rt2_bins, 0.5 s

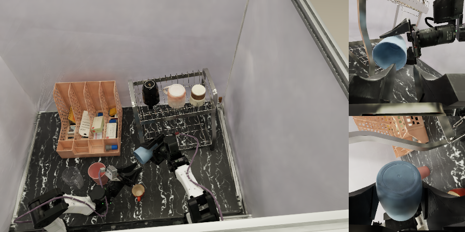R 330 -102 218, 65 60 -46, -35 -30 -89, 71. L 235 -57 238, 71 -64 29, -70 -64 31, 33. Camera -320 -183 1419, 57 -5 -82, -8 -100 0

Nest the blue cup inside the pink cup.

0 128 128 128 128 128 128 168 140 110 128 127 126 126 157
